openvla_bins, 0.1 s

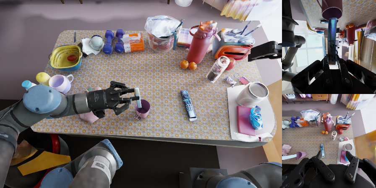R 361 -103 425, 4 0 100, 100 3 -4, 88. L -21 1 561, 97 -16 16, -22 -88 43, 30. Camera 757, -3 -44 -90

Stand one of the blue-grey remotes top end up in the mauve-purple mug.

128 128 128 128 128 128 255 128 130 133 128 128 128 0
